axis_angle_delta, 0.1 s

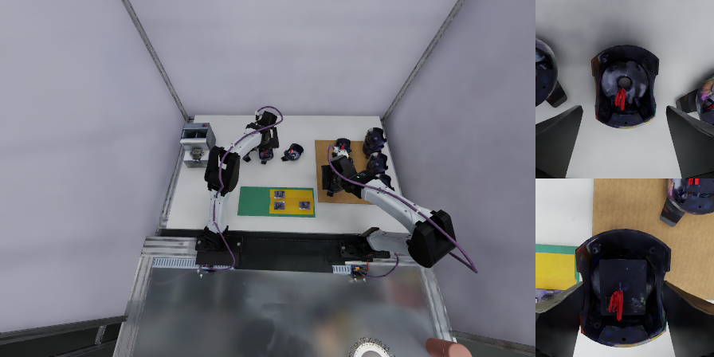R 258 -184 114, 60 2 -80, 7 -100 2, 75. L 465 129 83, 53 3 -85, 14 -99 5, 86. Camera -182 57 966, 47 5 -88, 4 -100 -3

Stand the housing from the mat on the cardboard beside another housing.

right position: 1.3 -6.7 -0.4; rotation: 0.40 -0.65 -0.64 2.8; gripper: 6.5
left position: 0.8 -0.6 0.0; rotation: 0.38 -0.93 0.00 1.5; gripper: 8.7
